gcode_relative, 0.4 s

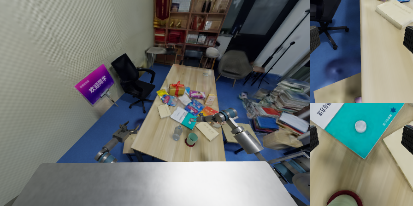R 570 -386 160, 51 0 -86, -1 -100 -1, 92. L 509 176 211, 83 -32 -46, -36 -93 0, 92. Base. Camera 51 0 947, 69 -1 -72, -1 -100 0

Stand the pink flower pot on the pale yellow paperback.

T1 G91 G1 X-8.9 Y-7.3 Z2.6 A-0.4 B-0.7 C-0.3 S93.4
T2 G91 G1 X0.1 Y-0.6 Z-0.1 A0.0 B0.0 C0.0 S93.4
M100 (base) 0.0 0.0 -0.5
